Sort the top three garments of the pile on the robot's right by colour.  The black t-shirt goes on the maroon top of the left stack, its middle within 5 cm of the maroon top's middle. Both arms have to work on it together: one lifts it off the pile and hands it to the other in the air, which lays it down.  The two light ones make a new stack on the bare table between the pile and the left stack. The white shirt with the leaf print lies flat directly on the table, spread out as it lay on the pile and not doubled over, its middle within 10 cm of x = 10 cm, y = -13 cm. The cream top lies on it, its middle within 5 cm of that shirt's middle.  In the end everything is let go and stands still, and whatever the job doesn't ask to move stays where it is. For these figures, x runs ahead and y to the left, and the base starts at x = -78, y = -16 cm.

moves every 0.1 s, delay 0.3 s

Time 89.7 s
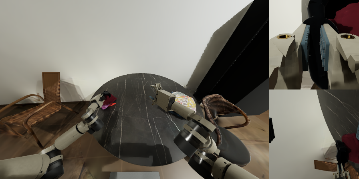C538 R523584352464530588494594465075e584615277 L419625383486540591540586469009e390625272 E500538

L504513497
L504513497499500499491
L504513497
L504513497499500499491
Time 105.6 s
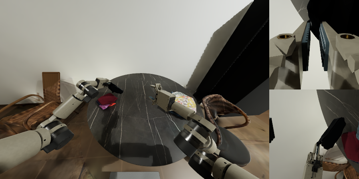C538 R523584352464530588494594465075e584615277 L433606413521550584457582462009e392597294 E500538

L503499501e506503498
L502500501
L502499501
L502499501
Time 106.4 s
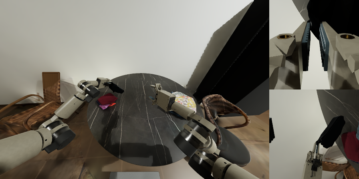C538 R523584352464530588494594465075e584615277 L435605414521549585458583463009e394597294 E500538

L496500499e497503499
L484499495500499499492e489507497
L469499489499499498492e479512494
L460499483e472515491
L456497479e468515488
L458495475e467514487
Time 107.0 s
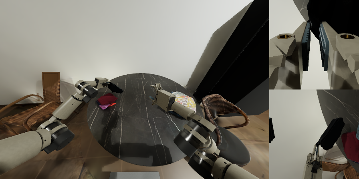C538 R523584352464530588494594465075e584615277 L430605412521549585459583463009e391599293 E500538

L463494475501500502492e470511487
L472495479e477508489
L484497486e486504493
L494499495e495501497
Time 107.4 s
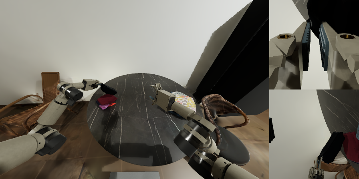C538 R523584352464530588494594465075e584615277 L412603402521549585459583462008e378605288 E500538

hold
hold
hold
hold
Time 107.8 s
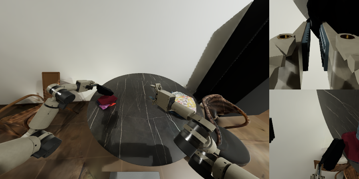C538 R523584352464530588494594465075e584615277 L406602397521549585459583463008e373606285 E500538

hold
hold
hold
L511508489500501501492e504509495
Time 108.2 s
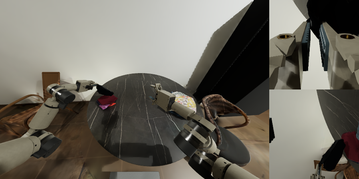C538 R523584352464530588494594465075e584615277 L406602397521549585458583463008e373607285 E500538

L529519467e514527484
L531520462e517529481
L516510481e509514490
L504502496
hold
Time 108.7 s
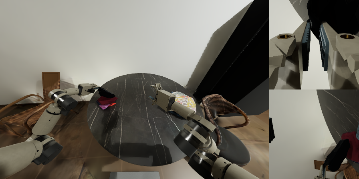C538 R523584352464530588494594465075e584615277 L414606389521549585457582463008e376612282 E500538

hold
hold
L502507497e501505496
L507518491e503514487
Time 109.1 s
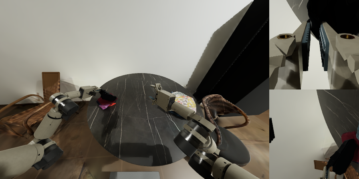C538 R523584352464530588494594465075e584615277 L416608386521549585457582463009e378616280 E500538

L508520489e504515486
L504511494e502508492
L501503498
hold
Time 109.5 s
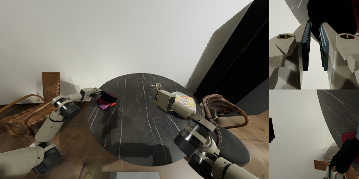C538 R523584352464530588494594465075e584615277 L418612384521549585457583463008e378618277 E500538

hold
hold
L497502504e497500499
L487507513501501498492e489500496
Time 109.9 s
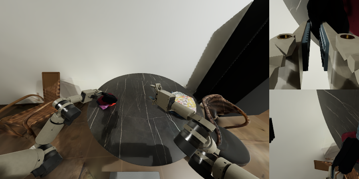C538 R523584352464530588494594465075e584615277 L418614383521549585457583463008e379620276 E500538

L475511522503501496492e480501492
L464511525504500495492e476500490
L462508522504499495492e478499491
L472504514503498497492e486499494
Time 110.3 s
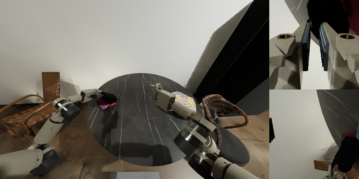C538 R523584352464530588494594465075e584615277 L415615387523547585459584465008e376620275 E500538

L488502505e494500498
L498500501
hold
hold
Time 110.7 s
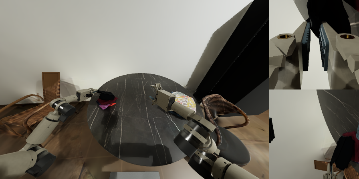C538 R523584352464530588494594465075e584615277 L402618395525541588465588469008e368620272 E500538

hold
hold
hold
L501502500501502501492e497500499
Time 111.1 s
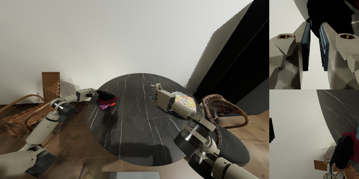C538 R523584352464530588494594465075e584615277 L402618395525541588465588469008e368620271 E500538

L503505501502506503492e492499498
L504509503503510505492e486496497
L502511504505512506492e481494496
L496510504507512506492e478493494
L489507504509510506492e477492493
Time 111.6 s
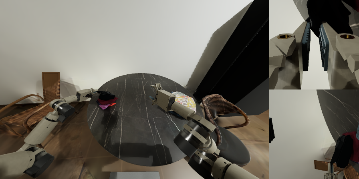C538 R523584352464530588494594465075e584615277 L404619395529540587460588474009e365619271 E500538

L483504505509507505492e477491493
L479502506508504505492e480491494
L480499505507502504492e485493495
L486499503505501502492e491496497
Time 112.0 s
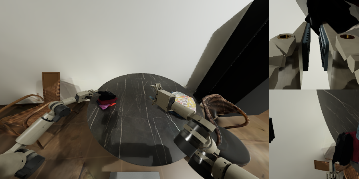C538 R523584352464530588494594465075e584615277 L401622397541532585449586492008e357616268 E500538

L494500501e497499498
hold
hold
hold
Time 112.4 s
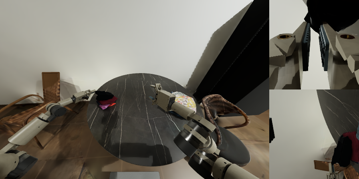C538 R523584352464530588494594465075e584615277 L395622399542527587446584501008e351613267 E500538

hold
L495507501499499500492e502503499
L484523501498498499492e506508495
L477534499498497497492e508511492
L482528498498497497492e506509493
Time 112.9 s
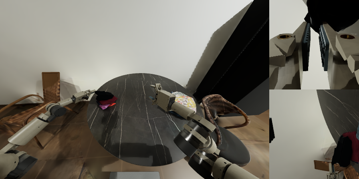C538 R523584352464530588494594465075e584615277 L394623399542527587445584500008e351614266 E500538

L493512499e503504497
L499502500
hold
hold
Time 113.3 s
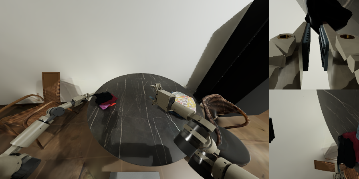C538 R523584352464530588494594465075e584615277 L387634398539528588448585496008e354617264 E500538

hold
L504501498e502502499
L514504495498501500492e509507498
L525508490497502498492e518514496
L531509486496501497492e526519492
L531510483495499496492e532522490
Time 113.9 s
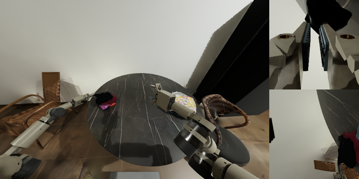C538 R523584352464530588494594465075e584615277 L388634398540529587448585496008e355619263 E500538

L526509482494496496492e536523487
L517509482494493496492e538521485
L508508482494490495492e538519484
L500507483494489495492e536515484
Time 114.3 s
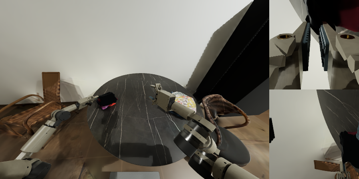C538 R523584352464530588494594465075e584615277 L401638392540533585451587490008e367626260 E500538

L494506484494489495492e531511487
L492506487495491496492e524507489
L494503492498494497492e514504493
L498501497499497499492e505502497
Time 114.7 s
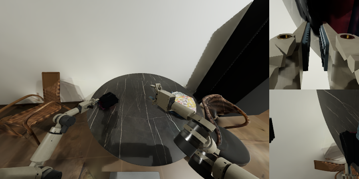C538 R523584352464530588494594465075e584615277 L402642384530539587460588475008e382634254 E500538

hold
hold
hold
hold
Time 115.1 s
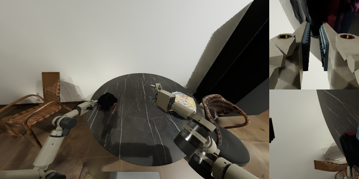C538 R523584352464530588494594465075e584615277 L400643381524541588464588469008e387635252 E500538

L497505502
L495511503499501501492
L494513504498501502492
L496507503
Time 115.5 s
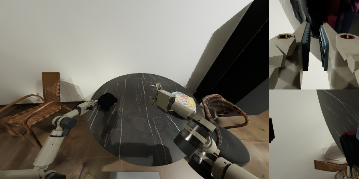C538 R523584352464530588494594465075e584615277 L400643382524541588465588469008e387635252 E500538

L499501501499500501514
L500500500500500501514
L500500500500500500512
hold
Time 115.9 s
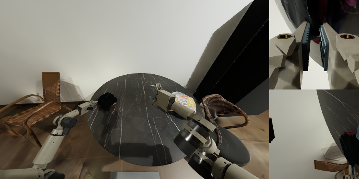C538 R523584352464530588494594465075e584615277 L399647383524543587463587467009e385635252 E500538

hold
hold
hold
L498496496
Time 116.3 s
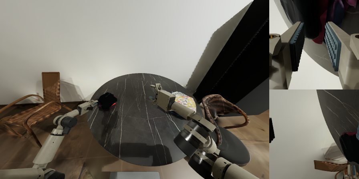C538 R523584352464530588494594465075e584615277 L399647383524543587463587467021e385635253 E500538

L497491492
L497490490
L497491490
L497491491
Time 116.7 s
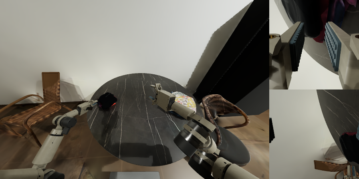C538 R523584352464530588494594465075e584615277 L398646382524543587463587467021e385635252 E500538

L497490491
L497490490
L498494494
L499493496500500500540
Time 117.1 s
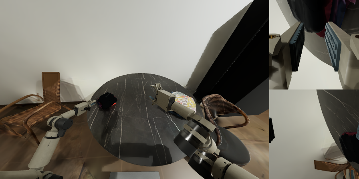C538 R523584352464530588494594465075e584615277 L397642378524543587463587467021e384635251 E500538

L499489495500500500540
L498487495500500500540
L498487495500500500523
L499491497501500500511
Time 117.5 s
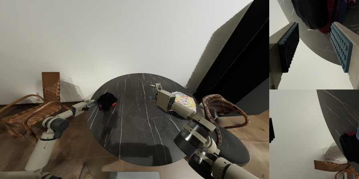C538 R523584352464530588494594465075e584615277 L396638375524543587463587467042e383636250 E500538

L499492497
L499489495
L499487494
L498487495
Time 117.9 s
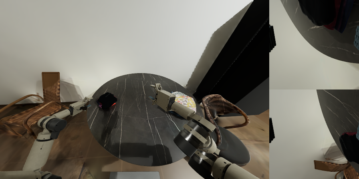C538 R523584352464530588494594465075e584615277 L396633373524543587463587468074e382635250 E500538

L499492497
L500497499
hold
hold
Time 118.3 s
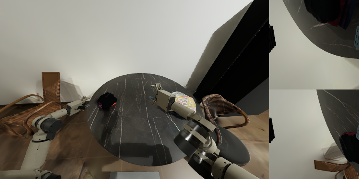C538 R523584352464530588494594465075e584615277 L395628371524543587462587468074e381635251 E500538

hold
R502502502e501501500
R508507505499500497500e505502500
R517514509498501493500e509502501
R525519514498501491500e514503501
R533524517497500489500e520504501
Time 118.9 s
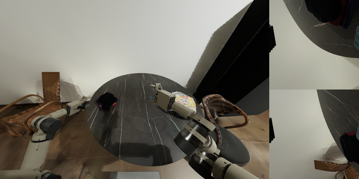C538 R524585353464531588495594465075e585615277 L395628371524543587462587468074e381635251 E500538

R541528518496499487500e523504501
R547530518495499485500e526505500
R553532517495499484500e528504499
R559532515495498484500e532504497
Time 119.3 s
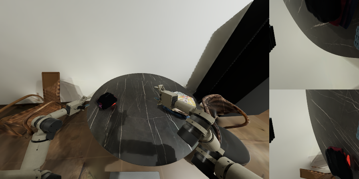C538 R535594359469539587510592462075e592617277 L395628371524543587462587468074e381635251 E500538

R563532512494497484500e534504496
R566530510494496485500e534502495
R568528506494496485500e535501493
R568524502494495486500e535500492
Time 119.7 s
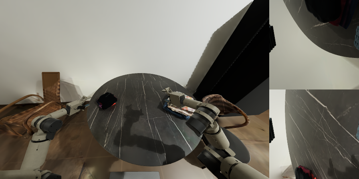C538 R559608366478552582533583456075e605619277 L395628371524543587462587468074e381635251 E500538

R567520499495494487500e535499490
R566516496496494488500e535498488
R563512493497493489500e533497487
R559507491498493490500e531497486
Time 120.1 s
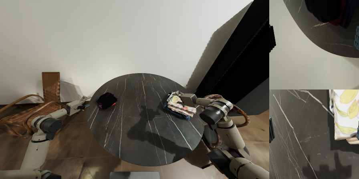C538 R588619368484563576554569453075e620619274 L395628371524543587462587468074e381635251 E500538

R555504489498493491500e529495487
R550501488499493491500e526495487
R545498489500494492500e523495487
R538497489501495494500e520495488
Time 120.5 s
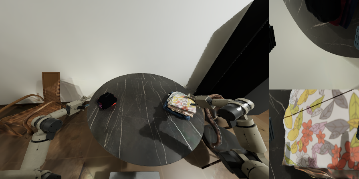C538 R614624365487569571570557457075e634618268 L395628371524543587462587468074e381635251 E500538

R532496490501495495500e517496489
R525496492500496496500e513496492
R518496494501497497500e509497494
R510498496e505499496
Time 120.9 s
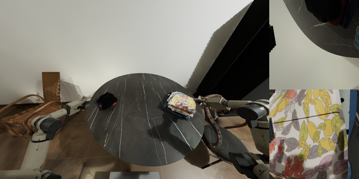C538 R632623361488570570580549465075e643616263 L395628371524543587462587468074e381635251 E500538

R504500498e502499499
hold
hold
hold
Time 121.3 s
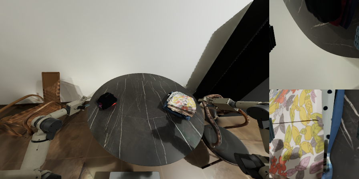C538 R638622358488570571583547468075e646615260 L395628371524543587462587468074e381635251 E500538

hold
R498504504500500500463
R496509508500499500463
R495511508499499500472
R496510508499499500491
R496510508
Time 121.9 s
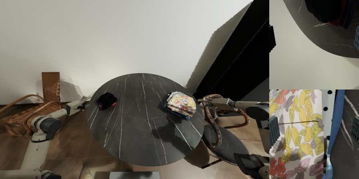C538 R638623360488570571583547469057e646615261 L395628371524543587462587468074e381635251 E500538

R496510508
R496509506500499500500
R497509506
R499510506
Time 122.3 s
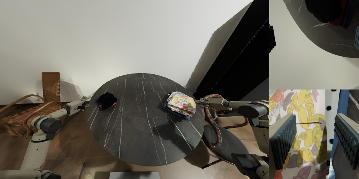C538 R636627363487570570583546469038e644616261 L395628371524543587462587468074e381635251 E500538

R499507503
R499504501500500500462
R500504500500500500462
R500503500500500500474e504499497
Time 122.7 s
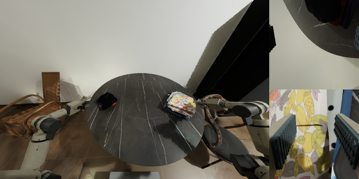C538 R635631366486570570583546470038e643617261 L395628371524543587462587468074e381635251 E500538

R500501500500500500492e504498498
R500495500500500500492
R499488500500500500492
R498486501
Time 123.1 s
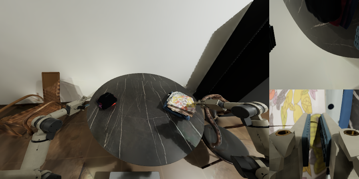C538 R635632366486570570583546470009e643617261 L395628371524543587462587468074e381635251 E500538

R498486501
R498485501
R498485501
R498486501
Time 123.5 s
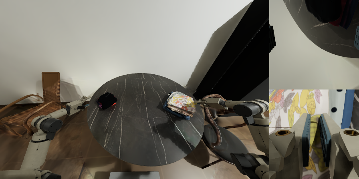C538 R634628366486570570584546470009e644615263 L395628371524543587462587468074e381635251 E500538

R499488501
R500494501
hold
hold
